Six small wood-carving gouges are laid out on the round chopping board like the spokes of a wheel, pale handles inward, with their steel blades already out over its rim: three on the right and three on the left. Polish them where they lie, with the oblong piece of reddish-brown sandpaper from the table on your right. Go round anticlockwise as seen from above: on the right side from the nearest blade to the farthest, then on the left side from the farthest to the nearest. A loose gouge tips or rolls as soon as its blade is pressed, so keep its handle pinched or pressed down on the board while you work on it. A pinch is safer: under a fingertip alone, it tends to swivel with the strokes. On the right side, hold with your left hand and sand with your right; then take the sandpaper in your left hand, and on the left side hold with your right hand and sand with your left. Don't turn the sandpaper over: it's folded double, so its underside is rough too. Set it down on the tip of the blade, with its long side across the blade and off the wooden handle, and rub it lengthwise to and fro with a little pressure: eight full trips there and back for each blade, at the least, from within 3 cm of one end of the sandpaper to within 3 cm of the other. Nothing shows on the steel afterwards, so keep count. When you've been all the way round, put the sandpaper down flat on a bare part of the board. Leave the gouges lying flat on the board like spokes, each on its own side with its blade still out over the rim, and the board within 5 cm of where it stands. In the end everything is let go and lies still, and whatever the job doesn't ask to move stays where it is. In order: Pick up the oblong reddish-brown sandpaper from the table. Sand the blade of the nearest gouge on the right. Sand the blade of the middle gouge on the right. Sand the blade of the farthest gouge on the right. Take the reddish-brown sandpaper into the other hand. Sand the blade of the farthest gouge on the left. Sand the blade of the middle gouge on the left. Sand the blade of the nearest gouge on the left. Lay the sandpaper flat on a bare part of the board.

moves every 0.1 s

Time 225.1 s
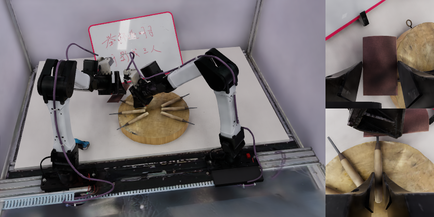C544 R469745513430564532541500591015 L456747535555554564584462461066

R533549476485501482490 L499494493499501499490
R534549476485501482490 L496496484497501500490
R534549476485501482490 L491498471494501501490
R533549476485501482490 L489501460491502502490
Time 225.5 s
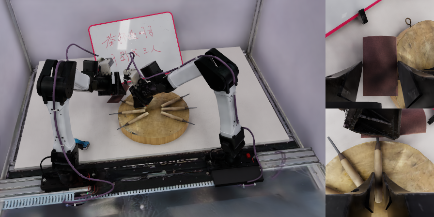C544 R469745513430564532541500591015 L455747532554555563584462461066

R533549476485501482490 L487503456490501502490
R534549476485501482490 L483501454490501502490
R533549476485501482490 L481497454491500503490
R533549475485501482490 L483496461492500502490
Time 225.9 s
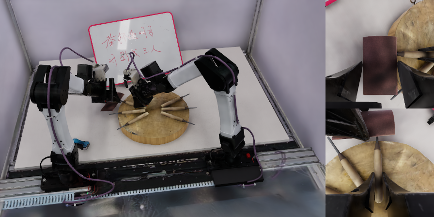C544 R469745513430564532541500591015 L450748519551562559586462466066

R533549476485501482490 L496490487498500500490
R533549476485500482490 L508485514505500498490
R533549475485500482490 L512484524507500497490
R533549475485500482490 L517483537511500496490
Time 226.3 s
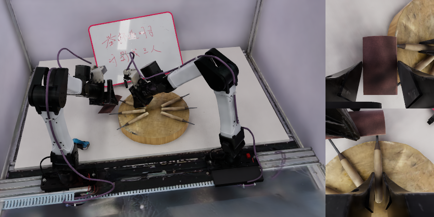C544 R469745513430564532541500591015 L449748518551564558586462467066

R533549476485501482490 L522481547514500494490
R534549476485501482490 L523480549515500494490
R534549476485501482490 L523480553515499494490
R533549476485501482490 L523480554514499494490
